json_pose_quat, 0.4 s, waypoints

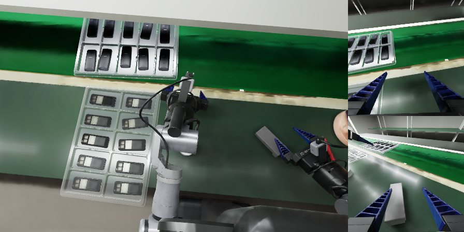R 310 -158 83, 76 51 -39, 56 -83 0, 85. L 441 229 124, 82 -11 -56, -14 -99 -2, 103. Camera 126 251 876, 26 2 -96, 9 -100 0
{"right": {"position": [0.310, -0.158, 0.083], "rotation": [0.159, -0.798, -0.244, -0.527], "gripper": 0.085}, "left": {"position": [0.441, 0.229, 0.124], "rotation": [0.024, 0.882, -0.068, 0.466], "gripper": 0.103}}

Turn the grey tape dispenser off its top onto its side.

{"right": {"position": [0.270, -0.141, 0.068], "rotation": [0.205, -0.766, -0.288, -0.537]}}
